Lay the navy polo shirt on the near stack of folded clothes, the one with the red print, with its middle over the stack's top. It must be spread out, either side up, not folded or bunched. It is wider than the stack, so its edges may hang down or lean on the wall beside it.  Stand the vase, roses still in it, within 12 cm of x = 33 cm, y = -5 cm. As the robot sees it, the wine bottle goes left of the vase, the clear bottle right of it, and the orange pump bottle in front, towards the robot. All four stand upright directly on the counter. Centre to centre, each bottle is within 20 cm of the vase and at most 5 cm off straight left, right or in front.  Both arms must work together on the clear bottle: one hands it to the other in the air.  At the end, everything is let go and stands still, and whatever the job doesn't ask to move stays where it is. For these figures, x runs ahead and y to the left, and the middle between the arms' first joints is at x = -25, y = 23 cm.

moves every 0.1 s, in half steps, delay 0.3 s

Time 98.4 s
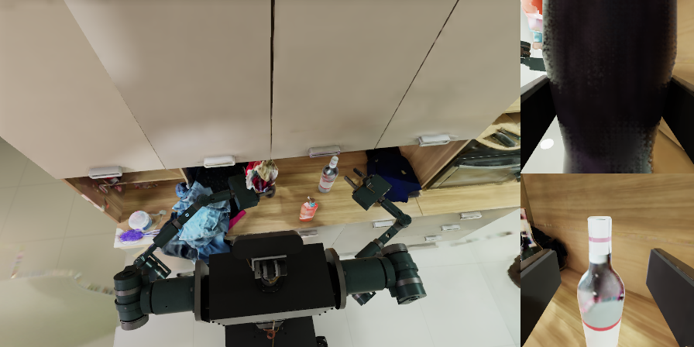C560 R594782412435501576576499565056e580805303 L510787401592522534464507593064e379787320

L569538511511500511490e543462551
L547528511509500509490e533470535
L525516509505500507490e520482520
L510504503e507494507
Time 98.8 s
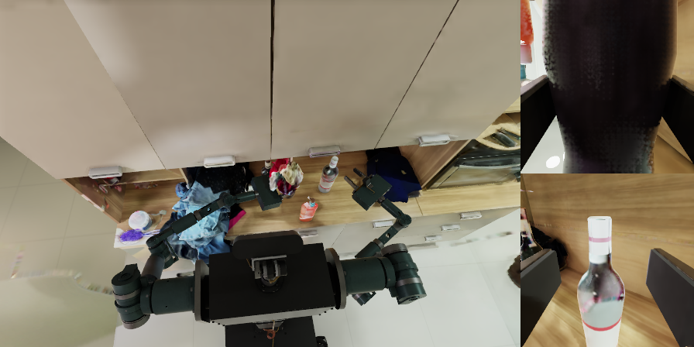C560 R594782412435501576576499565056e580805303 L530796404590527534465498594064e389779333

hold
hold
hold
hold
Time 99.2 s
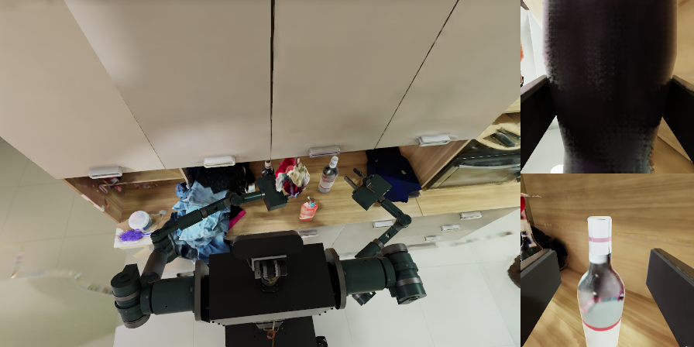C560 R594782412435501576576499565056e580805303 L533798405589529535465494594064e394776337

L506508505498496498490e508506497
L520530520494488495490e531510495
L537556536491480493490e557510496
L542578546490472495490e575510496
L539592554492464497490e589508491
L527588555496462500490e594508483
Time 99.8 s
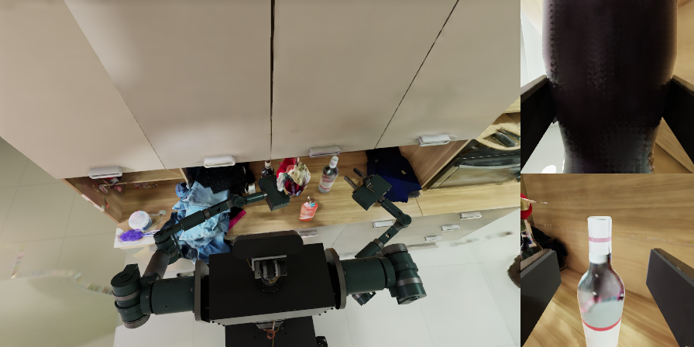C560 R594782412435501576576499565056e580805303 L537804410587527542456500590064e400778336

L515576552498462502490e591504479
L504560543504464502490e583500478
L497536534506472503490e564498482
L498520518504484502490e539498488
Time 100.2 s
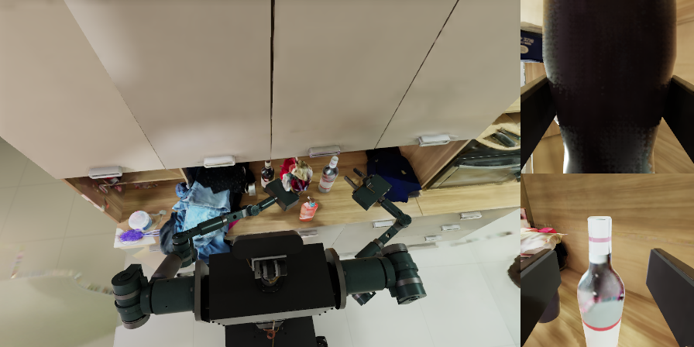C560 R594782412435501576576499565056e580805303 L541820421574527562435503576064e415779334

L502506504502494500490e517498496
hold
hold
hold
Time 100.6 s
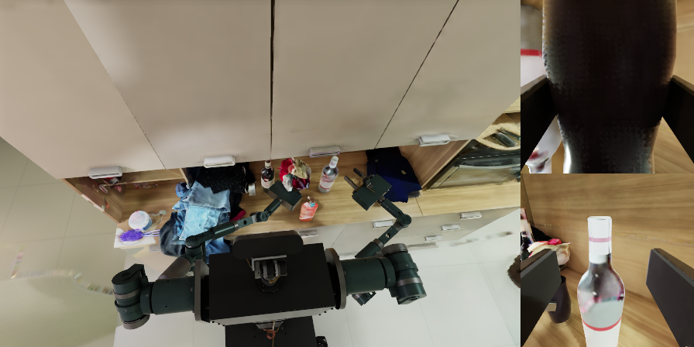C560 R594782412435501576576499565056e580805303 L541827427561526575423500563064e427779331

hold
L500506500e504500498
L502520500e514496499
L502530500e520492498
L502524500e518494498
L502510500e508498499
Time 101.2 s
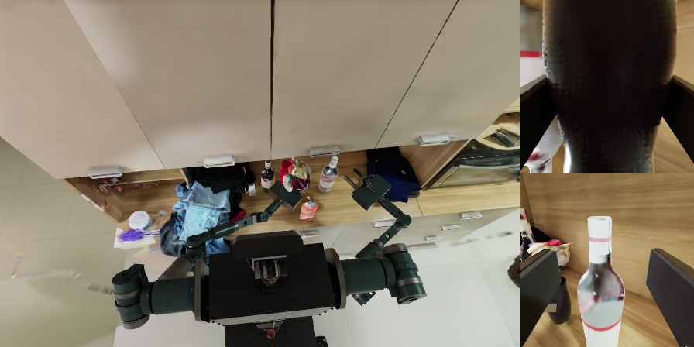C560 R594782412435501576576499565056e580805303 L541828427561526575423500563064e428778331

hold
hold
hold
hold
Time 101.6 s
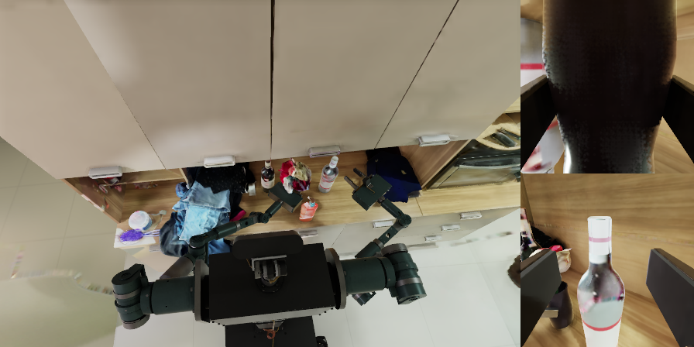C560 R594782412435501576576499565056e580805303 L542831427562525575423500564064e431777331

L500500500500500500516
L500500500500500500516
L498500500500500500509
hold
hold
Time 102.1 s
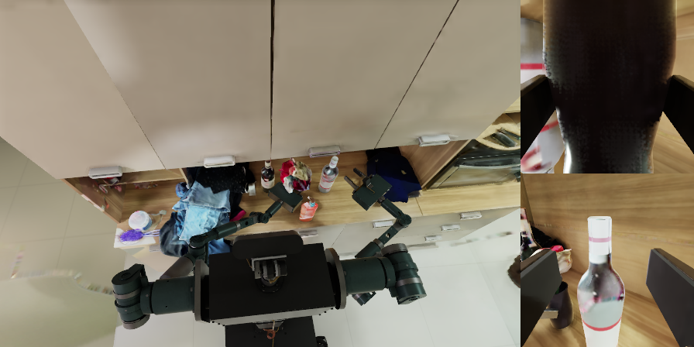C560 R594782412435501576576499565056e580805303 L542831427562525575423500564080e431778331

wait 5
L493500491
L486500480498500502500
L482500478496498502500
L480502482
L484500480498498502500
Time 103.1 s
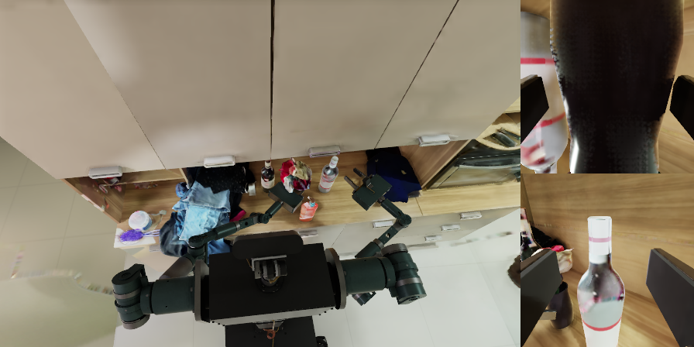C560 R594782412435501576576499565056e580805303 L541830425562525575423500564079e428779330

L482498480
L482498478496500502500e468506503
L480500478e467502507
L484498478500500502500
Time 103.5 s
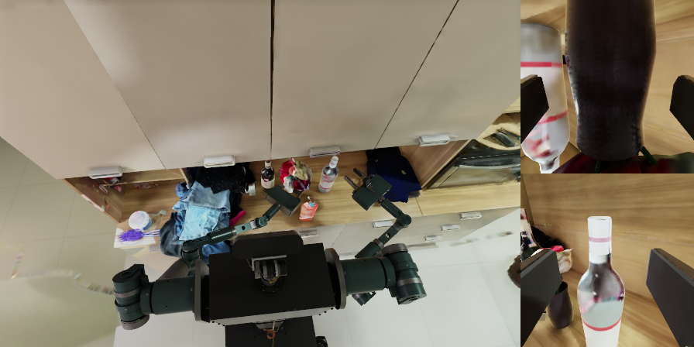C560 R594782412435501576576499565056e580805303 L537829421560528575422500563079e421783328

L482498480498498502500
L482498478
L486500482498498502500
L485496484
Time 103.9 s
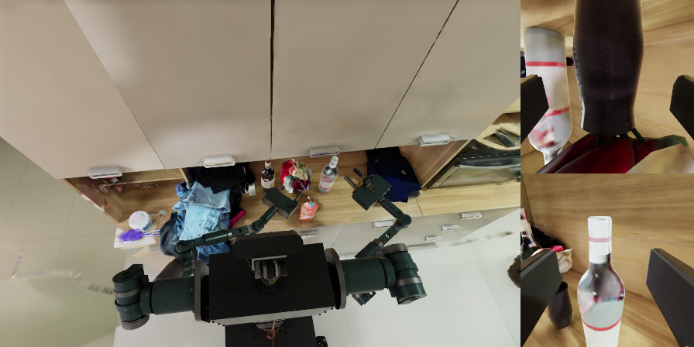C560 R594782412435501576576499565056e580805303 L534829417559530575422500562079e416785328

L486488482
L484488482498498500500
L484490482e477496506
L485490484e479496508
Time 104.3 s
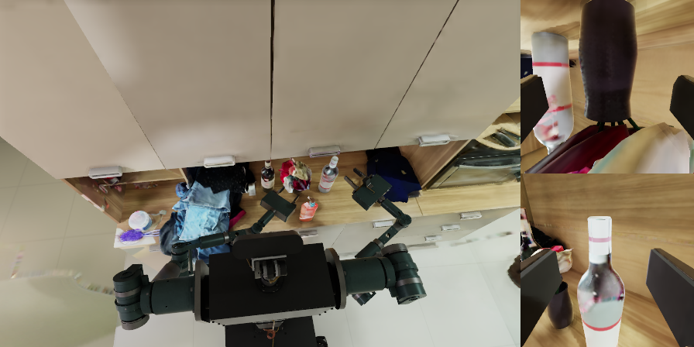C560 R594782412435501576576499565056e580805303 L530827412558531575421500561079e410786327

L489490487
L489492489500498502500
L489492489
L491492489
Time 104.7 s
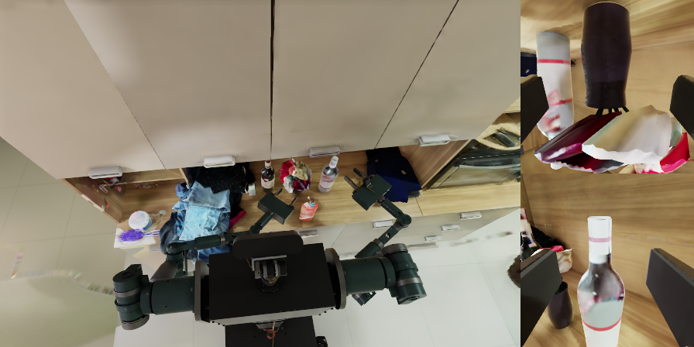C560 R594782412435501576576499565056e580805303 L527825409558532575420501560079e406787327

L491496491
L493496493
L483484486498498500500
L474472475498496500500
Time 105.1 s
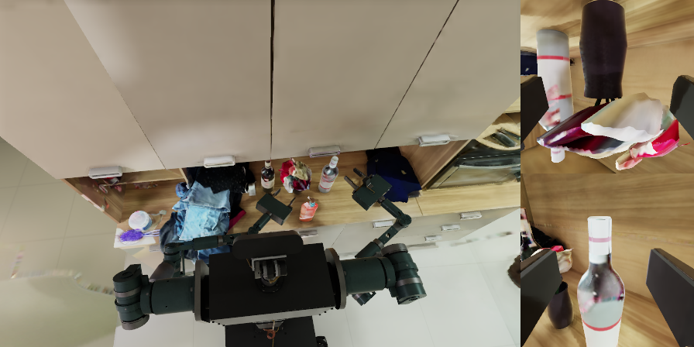C560 R594782412435501576576499565056e580805303 L525823407557532576420500560079e403787326

L484482484
L496498496
hold
hold
